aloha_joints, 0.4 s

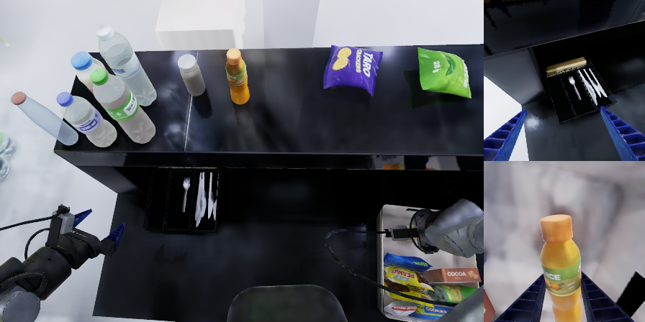R joints 71 -141 -22 -100 87 -17 36, 303 -484 31, 10 -7 -99, 99 1 10, 45. L joints 45 66 58 -123 109 51 117, 340 408 313, 75 -33 -57, -39 -92 1, 103. Camera 141 -10 1099, 39 7 -92, -4 -100 -9
[0.779, 1.145, 1.014, -2.154, 1.909, 0.894, 2.045, 1.00, 1.246, -2.459, -0.389, -1.749, 1.514, -0.297, 0.631, 0.43]

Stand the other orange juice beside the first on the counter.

[0.779, 1.145, 1.014, -2.154, 1.909, 0.894, 2.045, 1.00, 1.210, -2.435, -0.378, -1.769, 1.507, -0.324, 0.613, 0.30]
